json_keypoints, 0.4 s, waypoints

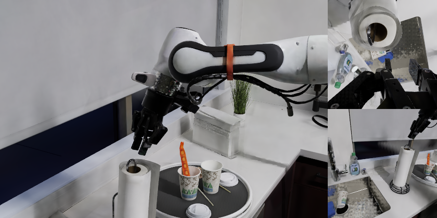R 511 219 405, 15 38 -91, -96 27 -4, 29. Camera -192 944 886, 61 -72 -34, -76 -65 0
{"arm": {"points": [492.9, 172.9, 514.3, 534.6, 211.9, 406.0, 487.4, 225.4, 403.8]}}

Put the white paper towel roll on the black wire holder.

{"arm": {"points": [486.0, 146.6, 553.2, 552.7, 172.8, 444.0, 454.6, 203.4, 439.9]}}
